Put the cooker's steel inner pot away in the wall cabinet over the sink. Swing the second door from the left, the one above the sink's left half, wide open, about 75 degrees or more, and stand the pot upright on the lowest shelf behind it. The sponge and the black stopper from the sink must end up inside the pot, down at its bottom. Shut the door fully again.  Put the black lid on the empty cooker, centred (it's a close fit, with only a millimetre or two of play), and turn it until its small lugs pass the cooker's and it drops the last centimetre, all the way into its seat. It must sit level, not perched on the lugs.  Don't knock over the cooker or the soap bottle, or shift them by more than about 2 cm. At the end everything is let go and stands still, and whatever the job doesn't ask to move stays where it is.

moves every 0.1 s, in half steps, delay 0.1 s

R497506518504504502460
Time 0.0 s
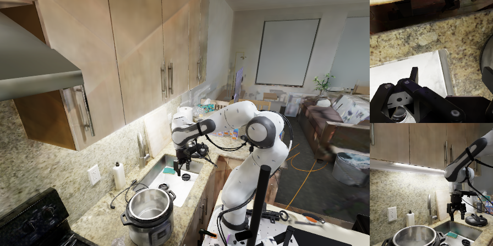C523 R501680468509598481443490419085e581573409

R492514536507510505460
R484532578513520510460
R477544605517528511460
R475550626521532513460
R471548627521532513460
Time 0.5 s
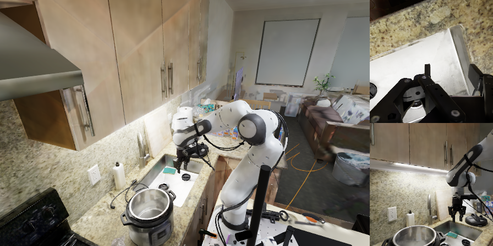C523 R497687486499600491430493429049e575572414

R469546626522532516460
R471548625522532516466
R471550625522532516475
R470550624520532515485
R468554623520532515494
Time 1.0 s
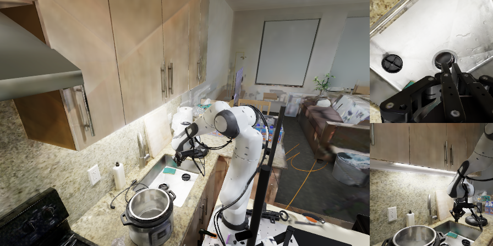C523 R490701522485598515411493455000e553575430

R468556621520530515500
R470564618520528515500
R470566613518528514500
R467572610519528512500
R463576608519526512500
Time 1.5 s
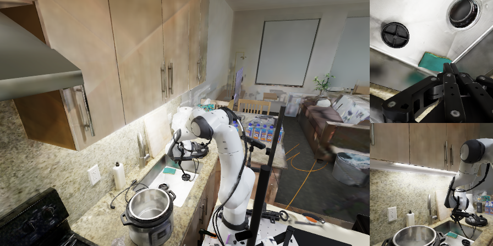C523 R483718552481591536403488480000e532589450

R465582604516524513500
R467588603516524513500
R466588601516524513500
R462592597517524511500
R462590595515522511500
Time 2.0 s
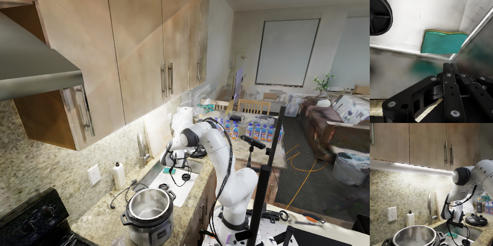C523 R476739575482584552402480498000e520613468

R467584594515522511500
R475558570512516507500
R482538547509510504500
R491510520503504503500
R496498509
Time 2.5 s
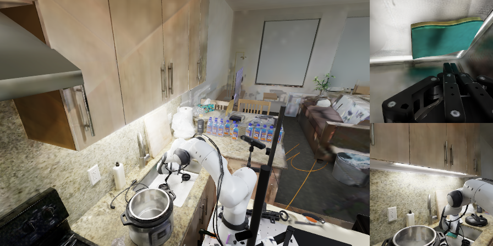C523 R470756592485576563404473510000e510641474

R501496503
hold
R497500497
hold
hold
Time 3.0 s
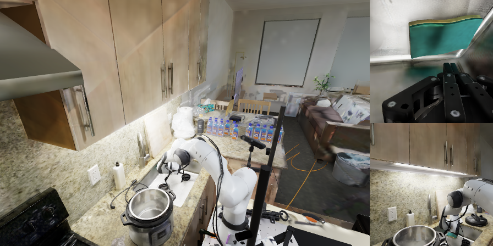C523 R470755592484577562404473509000e511642474

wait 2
R491510511506498502500
R483520525512494503500
R476536542517492505500
R474542547517492505500
R476534542511494505500
R480528533
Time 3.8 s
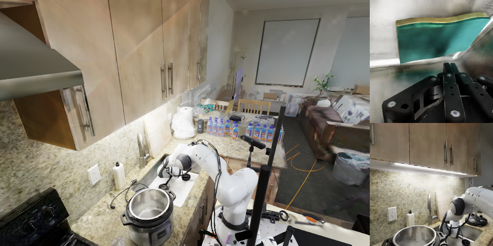C523 R466762599479569569405470501000e514656478

R487518527
R490516524
R494516515
R496514509
R499504497
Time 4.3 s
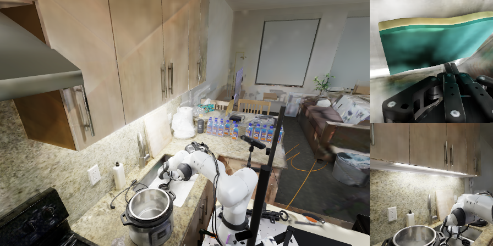C523 R464767605478568570405469500000e515667477

R501500487498500499500
R508500466493498497500
R516500452488498493500
R519498445486496492500
R519500445488498493500
